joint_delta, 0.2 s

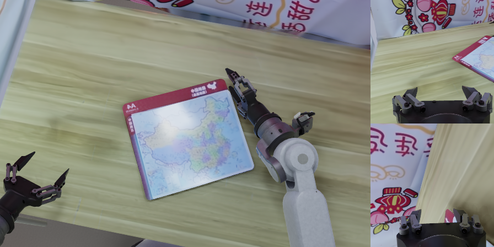R joints -49 70 9 93 116 -19 30, 605 -38 35, 70 57 -44, -34 -27 -90, 66. L joints 121 -71 -72 -137 -27 29 27, 302 334 97, 80 -20 -57, -25 -97 -1, 90. Camera 175 -6 1110, 26 5 -96, 19 -98 0

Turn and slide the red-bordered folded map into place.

R523507476482508462500501
